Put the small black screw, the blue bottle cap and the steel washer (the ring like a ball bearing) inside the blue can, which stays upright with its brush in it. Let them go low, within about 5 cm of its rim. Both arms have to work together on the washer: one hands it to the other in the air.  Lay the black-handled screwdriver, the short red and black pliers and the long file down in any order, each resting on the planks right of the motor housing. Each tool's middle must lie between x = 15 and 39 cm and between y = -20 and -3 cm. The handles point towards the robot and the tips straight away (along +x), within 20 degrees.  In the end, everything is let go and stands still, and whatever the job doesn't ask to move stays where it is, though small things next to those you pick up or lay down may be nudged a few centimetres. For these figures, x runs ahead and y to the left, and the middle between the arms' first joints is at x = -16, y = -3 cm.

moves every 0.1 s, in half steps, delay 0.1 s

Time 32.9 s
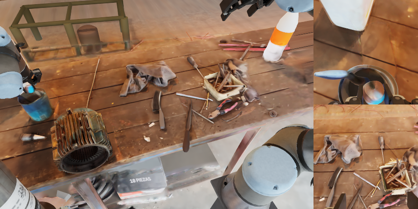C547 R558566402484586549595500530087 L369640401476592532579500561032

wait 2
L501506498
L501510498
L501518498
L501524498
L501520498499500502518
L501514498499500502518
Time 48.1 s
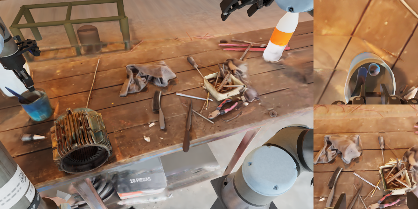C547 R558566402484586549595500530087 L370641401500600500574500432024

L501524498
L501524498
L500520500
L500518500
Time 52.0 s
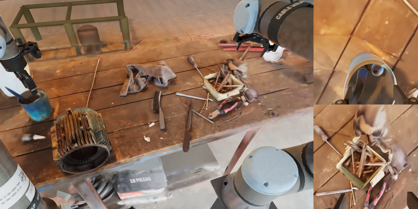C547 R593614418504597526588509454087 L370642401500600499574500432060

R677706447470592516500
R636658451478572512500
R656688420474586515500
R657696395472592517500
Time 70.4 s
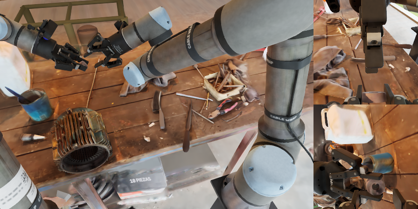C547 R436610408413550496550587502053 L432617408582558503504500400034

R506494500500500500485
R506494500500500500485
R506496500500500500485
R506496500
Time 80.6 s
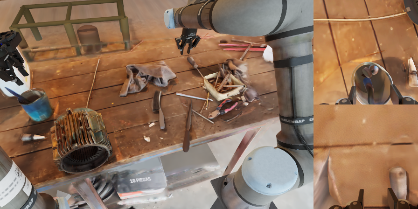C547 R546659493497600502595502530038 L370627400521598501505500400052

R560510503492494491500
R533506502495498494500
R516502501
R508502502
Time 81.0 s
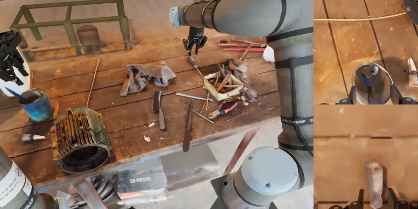C547 R551660493500600500595500531038 L370627400521598501505500400052

R504500501
hold
hold
hold
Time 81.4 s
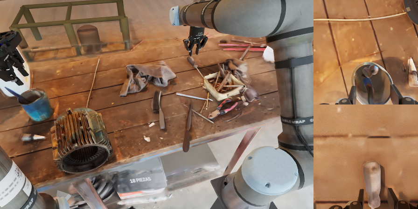C547 R552660494500600500595500531038 L370627400521598501505500400052

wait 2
R499512498502498501512
R499522496502496501512
R500532494500494500512
R500540494500492500512
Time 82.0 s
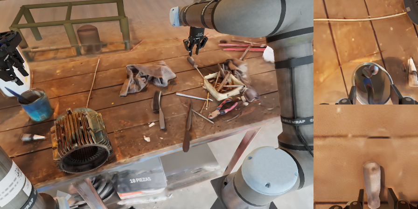C547 R552661494500600500595500532049 L370627400521598501505500400052

R500544494500492500500
R498546493500492500500
R497546495500494500500
R497548495
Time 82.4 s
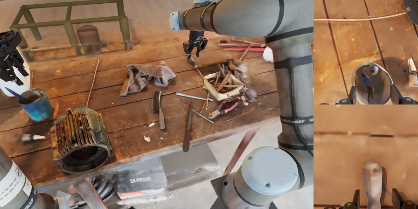C547 R552666493500600500594500535050 L370627400521598501505500400052

R499544496
R499542498
R499536498
R499530498
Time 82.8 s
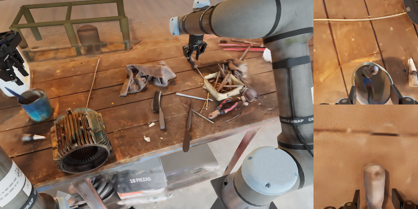C547 R552671493500600500593500536050 L370627400521598501505500400052

R499520498
R499514498
R499508498
R499506498
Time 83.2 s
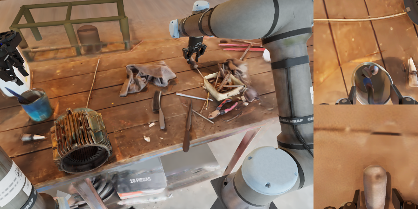C547 R552673493500600500593500536050 L370627400521598501505500400052

R499502498500498500460
R499500498500498500460
R499498498500498500460
R500498500
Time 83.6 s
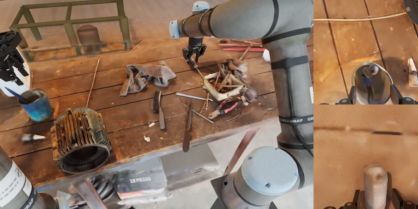C547 R552674493500600500593500537033 L370627400521598501505500400052

R500496500500500500465
R500496500500500500470
R500492500500502500470
R499490502500502500470
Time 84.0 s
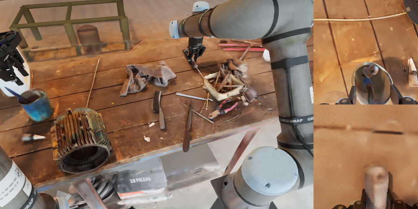C547 R552674492500600500593500537030 L370627400521598501505500400052

R499482502
R499474502
R499466504
R499460504
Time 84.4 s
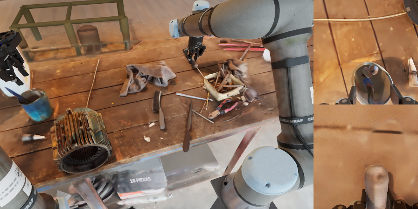C547 R552672492500600500593500537030 L370627400521598501505500400052

R499456504
R501454504
R501452502
R501450502
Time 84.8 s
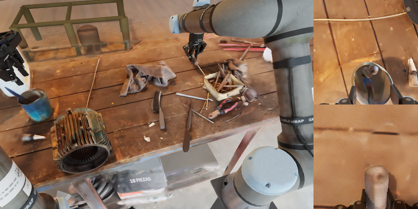C547 R552667492500600500593500537030 L370627400521598501505500400052

R501450502
R501450502
R501452504
R499452504
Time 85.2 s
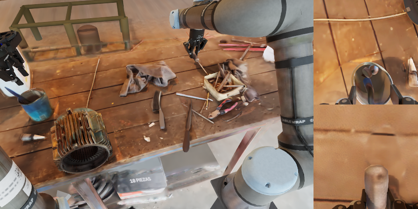C547 R552660492500600500593500537030 L370627400521598501505500400052

R499452504
R499450504
R501450502
R501450502
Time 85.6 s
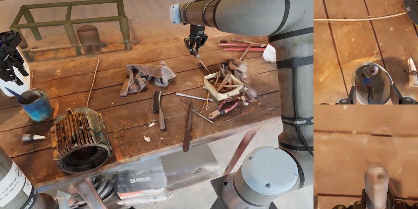C547 R552655492500600500593500537030 L370627400521598501505500400052

R501462502
R501474502
R501484502
R501490504
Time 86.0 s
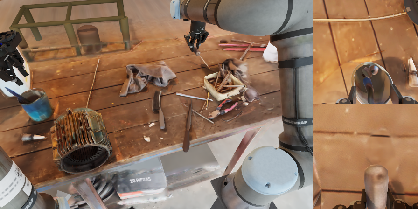C547 R552652492500600500593500537030 L370627400521598501505500400052

R499494504
R499498502
hold
hold
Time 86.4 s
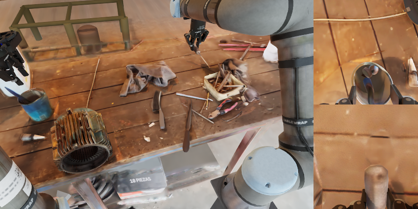C547 R551651493500600500593500536030 L370627400521598501505500400052

hold
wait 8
R498500499500498500490
R489498495500492500490
R472498487500484500490
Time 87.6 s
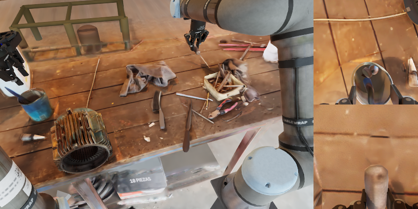C547 R551651492500600500593500537030 L370627400521598501505500400052

R454496478500472500490
R435494468500460500490
R415494456500448500490
R398492444500438500490
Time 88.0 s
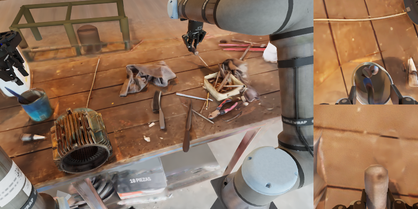C547 R546651489500600500588500548030 L370627400521598501505500400052

R383492431500428500490
R372492419500418500490
R361492406500408500490
R355492391500400500490
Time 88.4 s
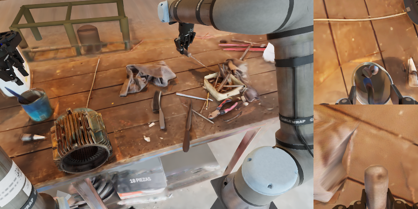C547 R532650481500600500569500572030 L370627400521598501505500400052

R350492380500392500490
R350492367500386500490
R351494357499380502490
R356496348499376502490
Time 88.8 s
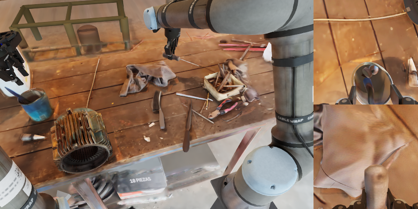C547 R511649464500600500524500597030 L370627400521598501505500400052

R361498339499372502490
R367498330500370500490
R376500322500368500490
R387502320500368500490
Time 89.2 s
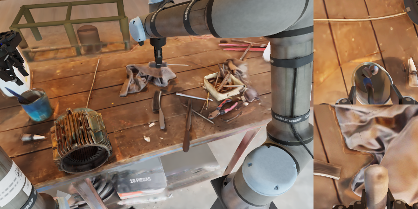C547 R495649444500600500471500596030 L370627400521598501505500400052

R399504317500368500490
R411506318500370500490
R423508320500372500490
R434510323500374500490
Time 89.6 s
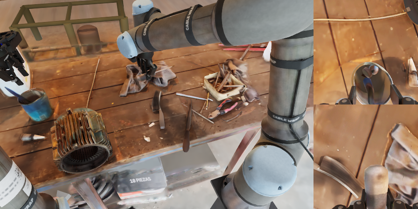C547 R484649423500600500425501567030 L370627400521598501505500400052

R445512329500378500490
R456512336500382500490
R465512345499388502490
R475512355499394502490
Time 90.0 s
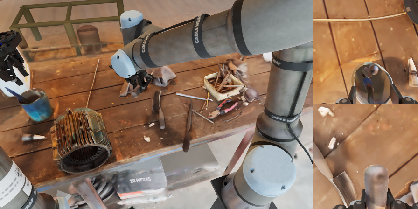C547 R478651403501600500403501523030 L370627400521598501505500400052

R482514367499402502490
R488514379500410500490
R493512393500420500490
R497512407500430500490
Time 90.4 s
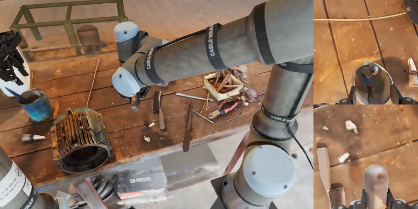C547 R476652388500600500401500485030 L370627400521598501505500400052

R500510425500442500490
R501508440500454500490
R500506458500468500490
R500504473500480500490
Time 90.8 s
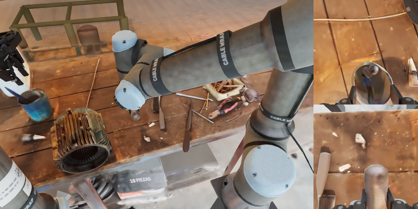C547 R476654380500600500406500465030 L370627400521598501505500400052

R498502485502488501490
R498500491502494501490
R499500496
hold
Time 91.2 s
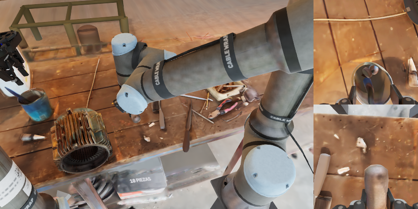C547 R476654379500600500408500461030 L370627400521598501505500400052

hold
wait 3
R499510502
R499520502
R499530502
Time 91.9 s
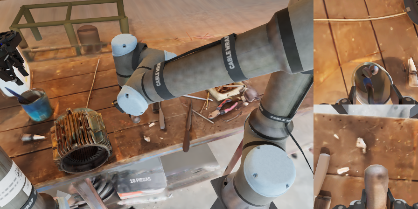C547 R476654379500600501408500461030 L370627400521598501505500400052

R502540501
R502542501
R502544501
R502546501
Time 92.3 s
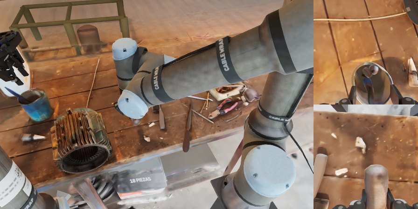C547 R476658379500600501408500461030 L370627400521598501505500400052

R502546501
R502546501
R502546501
R502546501
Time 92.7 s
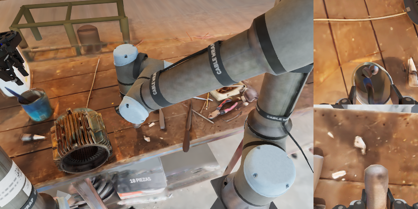C547 R476664379500600501408500461030 L370627400521598501505500400052

R502546499
R501544498
R501540498
R500536500
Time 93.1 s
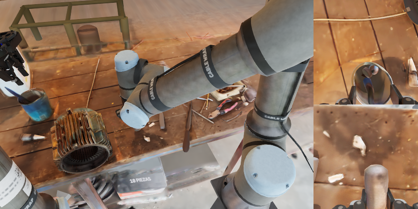C547 R476669379500600501408500461030 L370627400521598501505500400052

R500532500
R500526500
R502520499
R502514499
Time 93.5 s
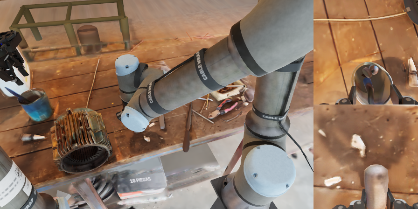C547 R476672379500600501408500461030 L370627400521598501505500400052

R502510499
R500506500498500499514
R500504500498500499513
R500502500498500499513
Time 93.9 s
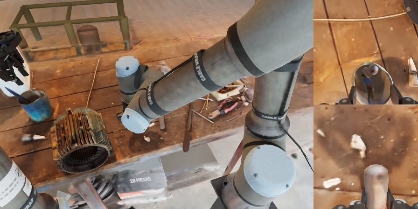C547 R476673379500600500408500461030 L370627400521598501505500400052

R500500500500500500513
R500498500500500500509
hold
R500490500
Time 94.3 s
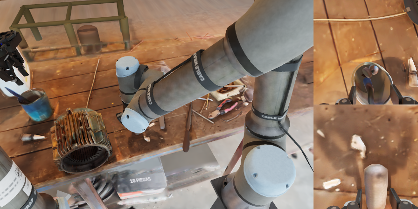C547 R476673378500600500408500461043 L370627400521598501505500400052

R500484500
R498474501
R498468501
R498464501
R500462500
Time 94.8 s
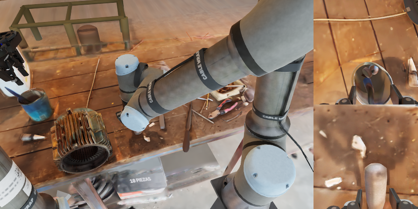C547 R476670379501600500408500461043 L370627400521598501505500400052

R500460500
R500460500
R500458500500500500518
R500458500500500500518
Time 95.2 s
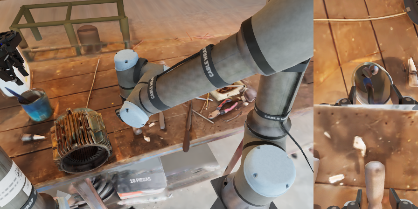C547 R476665379501600500408500461043 L370627400521598501505500400052

R500468500500500500518
R500478500500500500518
R500486500499500502505
R500492500
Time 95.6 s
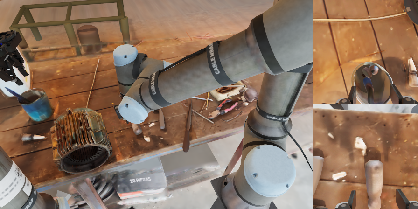C547 R476662379501600500408501461061 L370627400521598501505500400052

R498496499
hold
hold
hold
